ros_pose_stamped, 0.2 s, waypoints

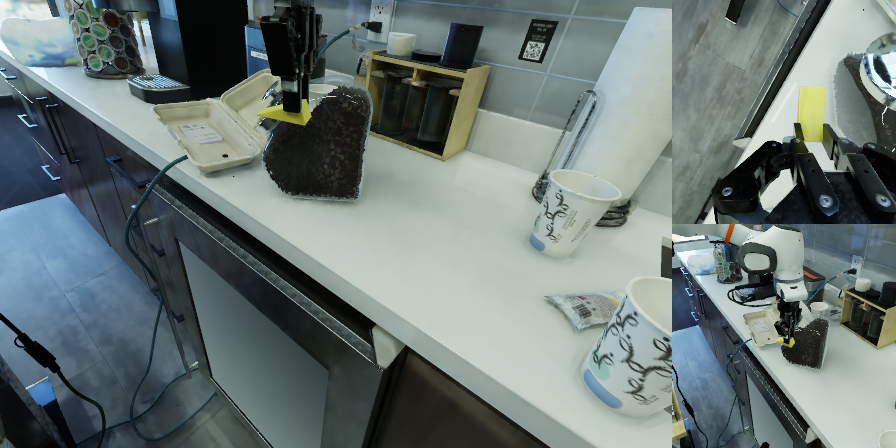R 492 -370 196, 1 -2 -100, 87 49 0, 27. Camera 204 -677 303, 65 51 -57, 66 -75 8
pose: {position: {x: 0.4921, y: -0.3696, z: 0.1959}, orientation: {x: 0.506, y: 0.863, z: -0.006, w: 0.009}}
gripper: {position: 0.0271}

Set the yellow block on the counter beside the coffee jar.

pose: {position: {x: 0.5093, y: -0.4044, z: 0.1609}, orientation: {x: 0.462, y: 0.886, z: -0.015, w: 0.028}}
gripper: {position: 0.0001}
